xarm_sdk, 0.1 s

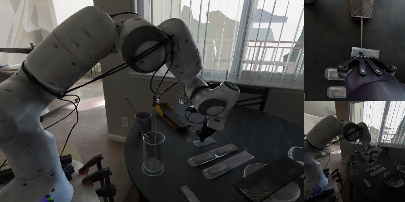R 686 -25 28, 4 33 -94, 99 -10 1, 0. Camera 52 -504 562, 51 76 -39, 83 -56 1
arm.set_servo_cartesian([686.3, -25.4, 27.8, 179.5, -19.4, 84.2])
arm.set_gripper_position(1)

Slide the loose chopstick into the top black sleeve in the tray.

arm.set_servo_cartesian([686.6, -9.6, 28.1, 179.9, -15.3, 84.7])
arm.set_gripper_position(0)
